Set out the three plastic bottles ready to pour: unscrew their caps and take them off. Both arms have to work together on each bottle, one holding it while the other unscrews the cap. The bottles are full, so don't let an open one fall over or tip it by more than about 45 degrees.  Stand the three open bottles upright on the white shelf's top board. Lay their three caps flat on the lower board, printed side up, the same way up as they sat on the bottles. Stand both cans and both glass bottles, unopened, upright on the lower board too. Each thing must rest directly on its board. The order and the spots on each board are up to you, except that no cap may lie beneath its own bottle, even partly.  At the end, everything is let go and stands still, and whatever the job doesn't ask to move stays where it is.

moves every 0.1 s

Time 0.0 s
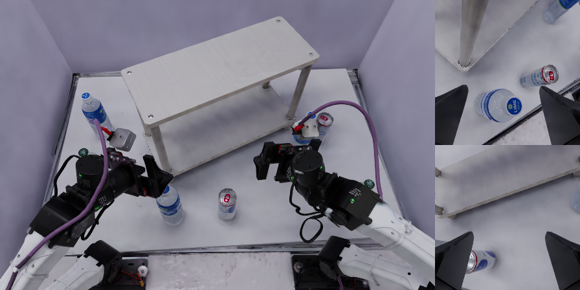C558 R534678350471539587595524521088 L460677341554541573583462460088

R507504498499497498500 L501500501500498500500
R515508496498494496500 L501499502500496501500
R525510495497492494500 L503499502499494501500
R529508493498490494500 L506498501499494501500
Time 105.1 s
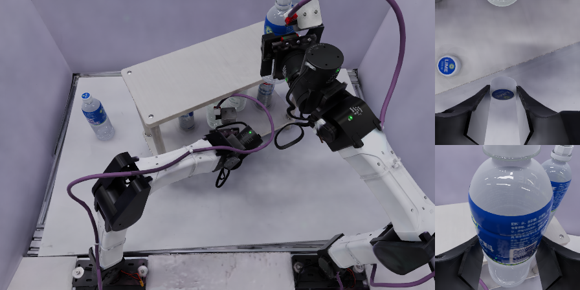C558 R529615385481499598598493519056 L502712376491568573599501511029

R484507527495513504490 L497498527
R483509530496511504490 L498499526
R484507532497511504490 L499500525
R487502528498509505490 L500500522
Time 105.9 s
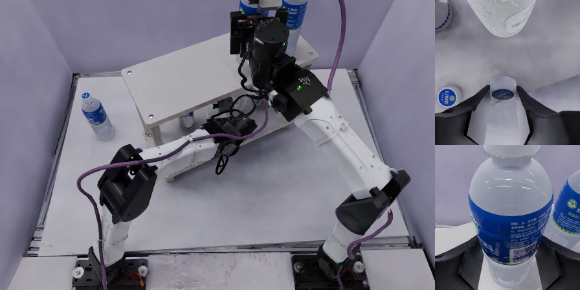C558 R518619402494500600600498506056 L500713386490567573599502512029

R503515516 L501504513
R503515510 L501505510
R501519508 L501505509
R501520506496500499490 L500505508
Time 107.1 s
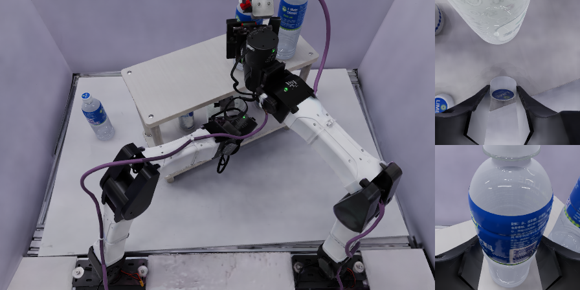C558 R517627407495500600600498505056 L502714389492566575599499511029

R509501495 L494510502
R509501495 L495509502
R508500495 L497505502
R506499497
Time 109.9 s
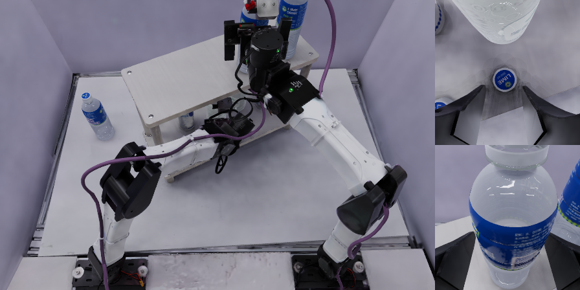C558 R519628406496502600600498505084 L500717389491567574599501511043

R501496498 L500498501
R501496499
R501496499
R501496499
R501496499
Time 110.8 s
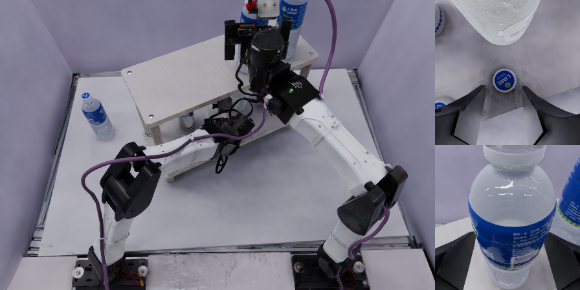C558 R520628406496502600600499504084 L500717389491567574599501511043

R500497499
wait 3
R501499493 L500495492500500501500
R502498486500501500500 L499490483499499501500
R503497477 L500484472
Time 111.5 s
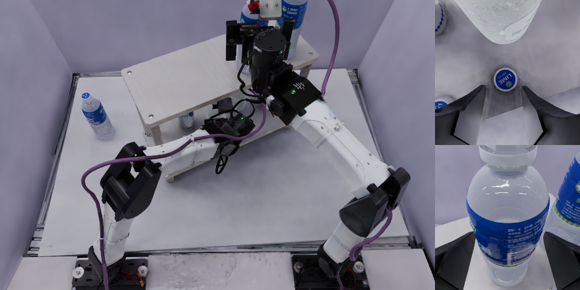C558 R520627404495501600600499505084 L500717388490567574599502512043

R503497471 L502478461500499500500
R502500467498502499500 L498472455502501499500
R503505466497503499500 L491472452504502499500
R503509474496503498500 L486480461503501500500
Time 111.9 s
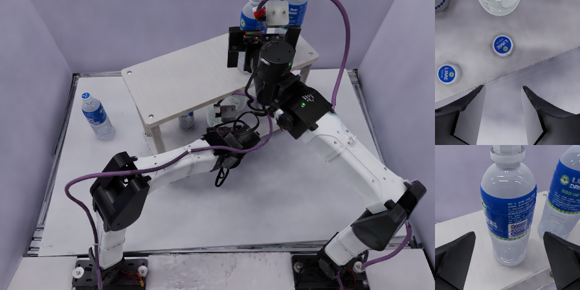C558 R520623395494498600600502506084 L503711377493566575600500509043

R502517477492503500500 L479484466504503501500
R501521480489503502500 L474486468504505501500
R499525479487502503500 L469488465505506502500
R498525481486502504500 L470482468507508501500
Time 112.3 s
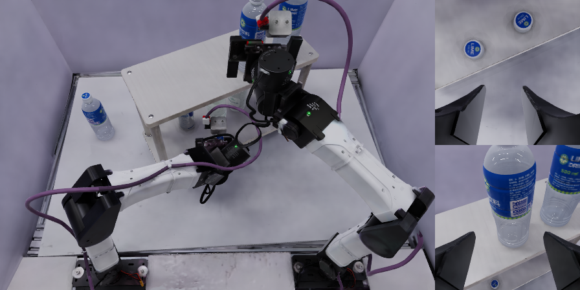C558 R520625388494503600600506506084 L495708366495564577600501505043

R499521482487502506500 L471480471508509500500
R500517485487502507500 L469484473508510501500
R500514485488502508500 L465487476508510502500
R500513485487503509500 L463489479508511503500
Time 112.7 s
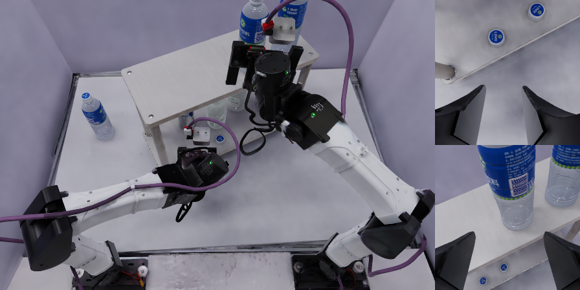C558 R519629384493513599599514505084 L485702357503558581600500497043

R498515487488502507500 L467492483507510503500
R496517486486502507500 L465495487507511503500
R494522487485501507500 L463497490508512504500
R493522489486500505500 L467501493506511504500
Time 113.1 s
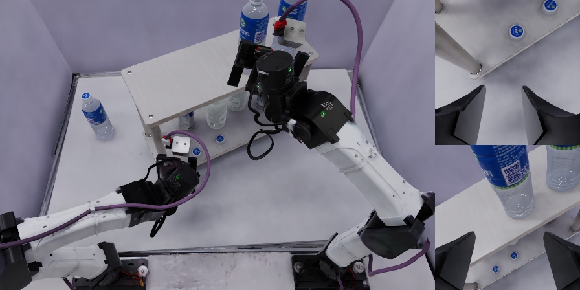C558 R520629380493521598596526501084 L473699351510551585599501488043

R491526489485500505500 L467500498506511503500
R489528489484499505500 L468501503506512502500
R489526489485499505500 L471505503505512503500
R489527487484499505500 L471501507505512502500
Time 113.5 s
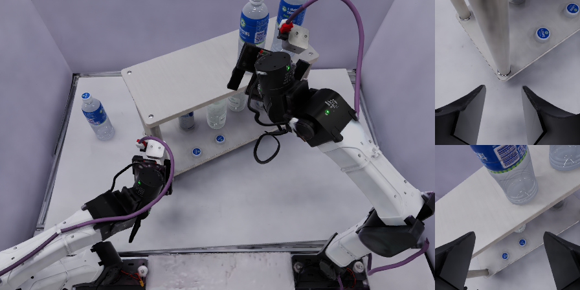C558 R519632376491531595593536497084 L457697352513544589599502484043

R490527485483500506500 L475498511506513501500
R490524488485500504500 L483500510504512501500
R490526486484500505500 L486500512504513501500
R490528484483499506500 L489498515504514500500
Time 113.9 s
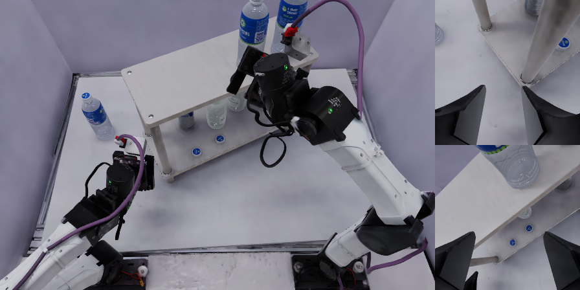C558 R517636372488540591589545493084 L446695356514539591599503483043

R489530481481499507500 L484495520506513498500
R489530479480499508500 L480491524507512498500
R491524483484500505500 L496492517507514498500
R491523483485500505500 L498490520507515499500
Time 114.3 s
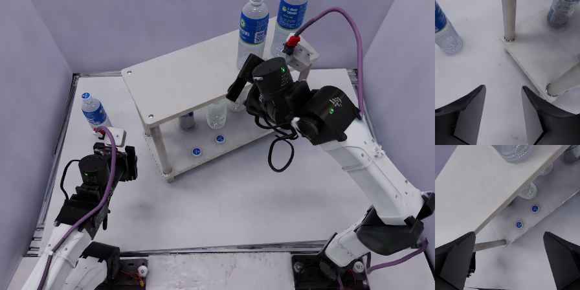C558 R516641367483551585584552486084 L435693363513535593599502485043

R492523483485500505500 L496489523508515499500
R492522484486499504500 L492488524508513498500
R493524482485499504500 L486483527509512498500
R494525481485499503500 L489476529512515498500
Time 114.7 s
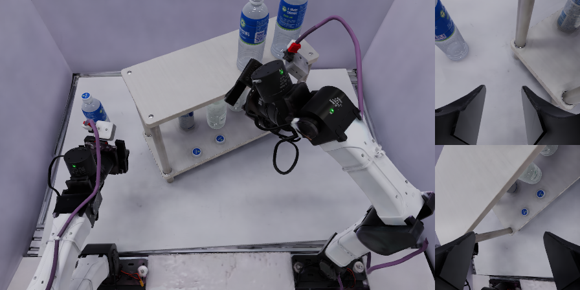C558 R514643364479556580580557481084 L428695368515535593599501484043

R495526480485500503500 L489470530514515499500
R496527478485500503500 L484466532516515499500
R497526476485499503500 L484465531517516499500
R497525475485499503500 L482463531518516499500
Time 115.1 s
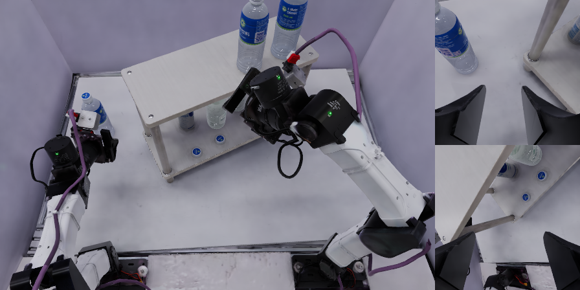C558 R512648359474564572575560474084 L418693378521530593598498479043

R497525476485499503500 L481463532518517500500
R496526476484499502500 L481465531518518500500
R496527476484499501500 L480466530517518500500
R497527476485499500500 L478469528516517500500
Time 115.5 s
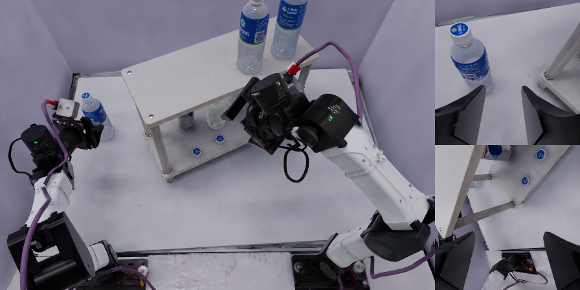C558 R510652354470570565571562467084 L407688388528520594596497472043

R497526476485500500500 L480472526515516499500
R499524477487500499500 L482475523514515499500
R499521481488500499500 L488479517511514499500
R500520483490500498500 L492480513510513499500
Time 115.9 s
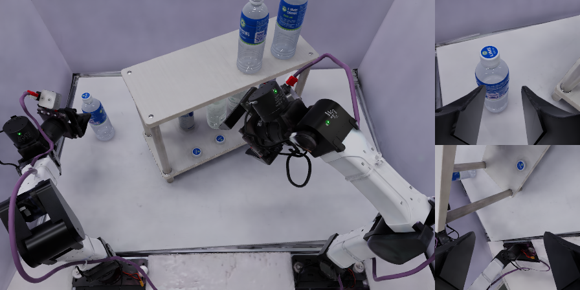C558 R509656349467574558569561461084 L398685395534511593594498466043

R501519485491500497500 L495481510509512499500
R501518486491499497500 L496484508508511499500
R502517487492499496500 L497487506506509499500
R502516488493499496500 L498488505505509499500
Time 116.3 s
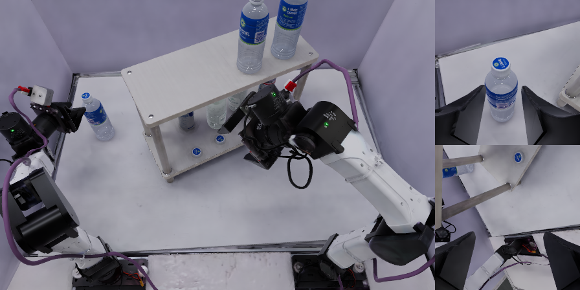C558 R508658347465576555567561458084 L395682399539506592592498461043

R503516489493499495500 L499489504505508500500
R503516489494499495500 L498490504504508500500
R503515489494499495500 L498493503504507499500
R503516489494499495500 L498493503503507499500
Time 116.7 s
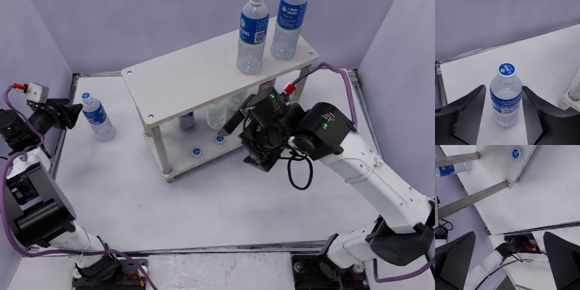C558 R508658346465577553567560457084 L393681401541503591591499459043

R503514491494499495500 L500494501503506500500
R504514492495499495500 L502494499502506500500
R504513493496499495500 L504494498502506500500
R504513493496499495500 L504495498502505500500
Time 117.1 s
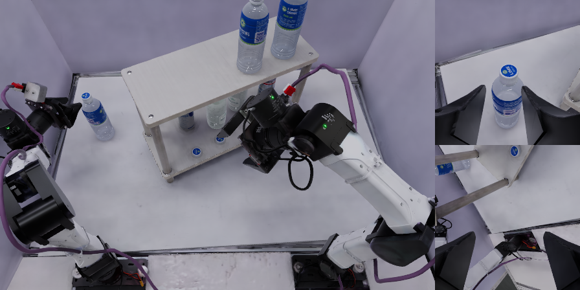C558 R508659345465578552567560456084 L393680401542502591591498458043

R504512494496499495500 L503495498502505500500
R503510495497499495500 L503496498502505501500
R502508496498499496500 L503497498501504500500
R501506498498500497500 L502498499
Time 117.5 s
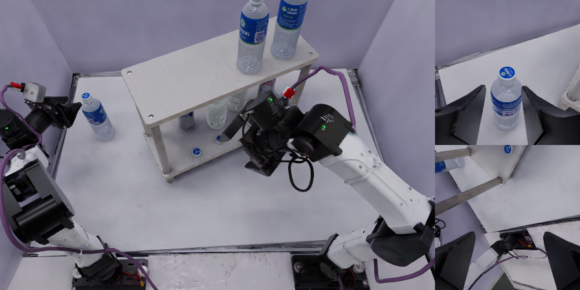C558 R509661343467580550569557455084 L393679401545501589589499455043

R500505500 L502499499
R500503502
R499502503
R498502503
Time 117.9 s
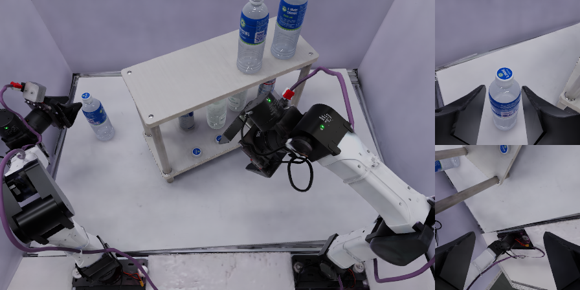C558 R509662343468581549570555454084 L394679401546500589589499454043

R499500503
R499499502
R500498502
R500498502
R500498502
R500498502
R500498502
R500498502
R500498501
R500498501
R500498501 L500510504501500501540
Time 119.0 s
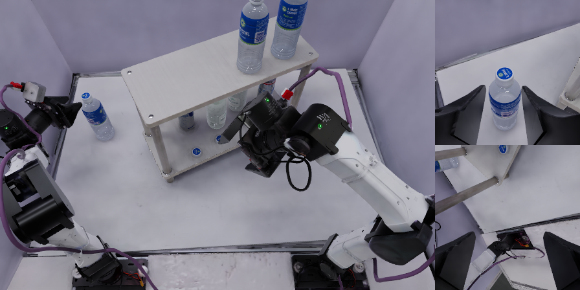C558 R509662343468582548570554454084 L394679401546500589589499454049

R500498502 L501519507503499503540
R500498501 L503533510503499503532
R500498501 L506543511503499502506
R499498501 L507537508503500502500
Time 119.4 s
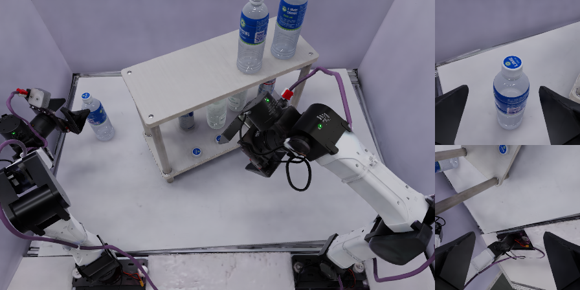C558 R509662343469582549570554454084 L392689403544500590590500456087

R499498501 L510535509502501502500
R499498501 L512533509
R499498501 L513536510502501501500
R499498501 L513530506
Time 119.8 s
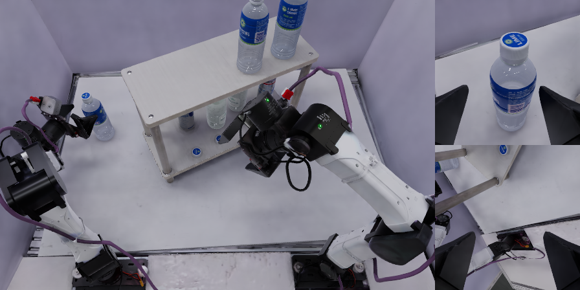C558 R509662343469581549570555454084 L393698406545500589589501455087

L512527506
L511520505501500501500
L511521506
L512523506499501499500
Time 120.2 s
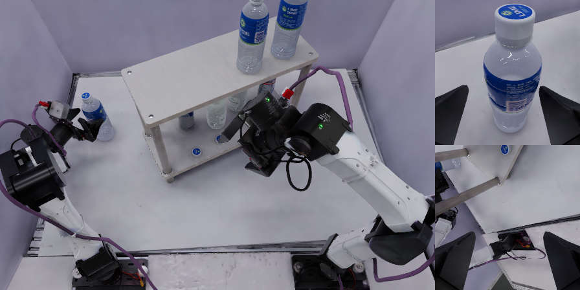C558 R509662343468581549570555454084 L395707409545501589589500455087

L510517504
L509512503
L509508504
L509507504
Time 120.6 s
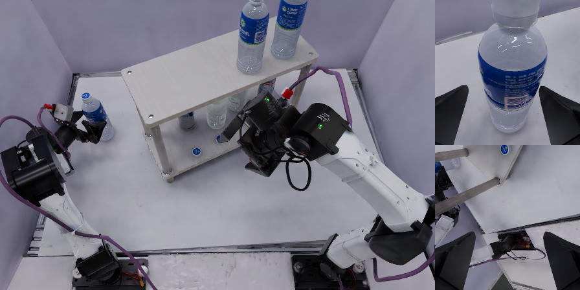C558 R509662343468581549570555454084 L396711410545501589589499455087

L510509504
L509508505
L508507505
L507505504
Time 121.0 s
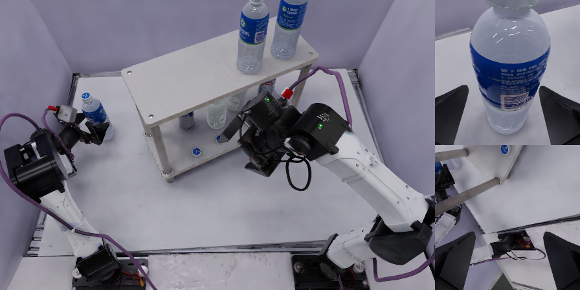C558 R509662343468581549570555454084 L397715411545502589589498455087

L506501504
L506498503
L506496503
L506497503
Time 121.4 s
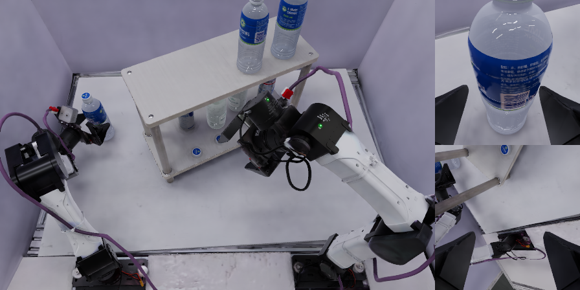C558 R509662343468581549570555454084 L397715411545502589589498455087

L506497503
L505497502
L503498501
hold
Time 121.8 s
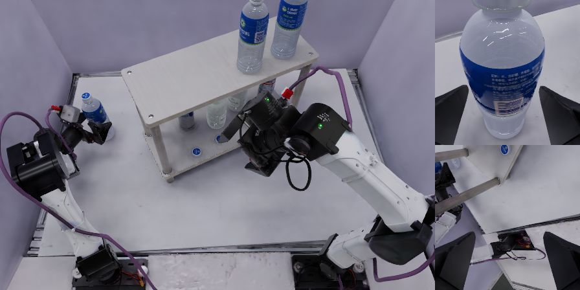C558 R509662343468581549570555454084 L399714411546501589589499454087

hold
hold
hold
R500500499500500500472 L499501500499500500460
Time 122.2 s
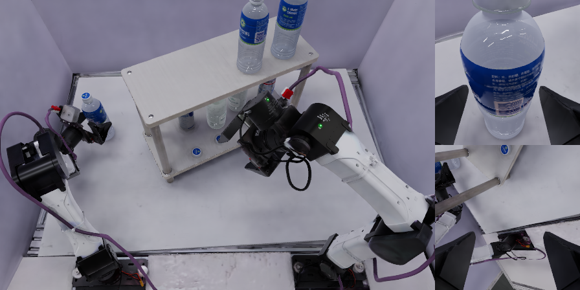C558 R509662343468581549570555454084 L399714411546501589589499454087

R500500499500500500472 L500501500499500500460
R500500499500500500480 L500501500499500500460
R501500500 L499501500499500500460
L499501500500500500460
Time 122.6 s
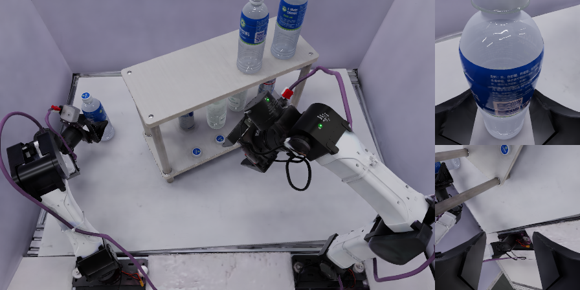C558 R509662343468581549570555454057 L399714411546501589589499454056

L499501500499500500460
L499501500499500500460
R500501499 L498492502503500502490
R501501499499500500500 L498483503506500504490
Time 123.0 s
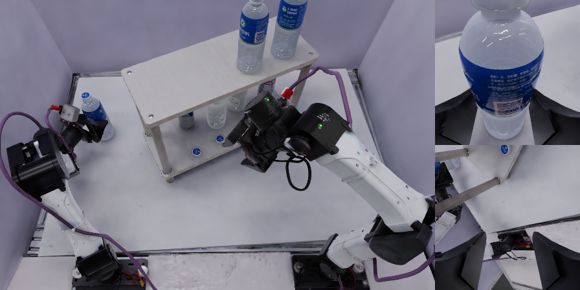C558 R509662343468581549570555454057 L399714412546501589589499454056

R501501498 L497471505510500506490
R500501498498501500500 L496458507513500507490
R500502497 L502448498513500508490
R500502497497501500500 L508438489513500509490
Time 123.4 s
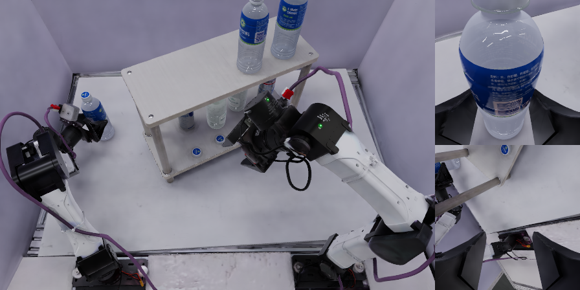C558 R509662343468581549569555453057 L399714412545502589589497455056

R501502497497501500500 L510436486513500509490
R501502497496501500500 L517435477515501511490
R500502497496500499500 L522442471515501511490
R500503496496500499500 L527453464513502511490
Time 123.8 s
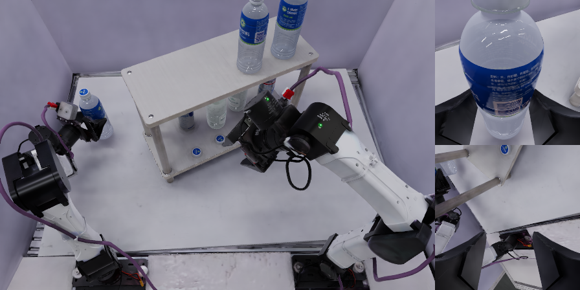C558 R508662343468582549569555452057 L403704405545502590590500455056

R500503495496500499500 L521460473512502510490
R501503495497500500500 L520459474513502510490
R501502497497500500500 L521460472513502510490
R500501498 L527462464512502509490
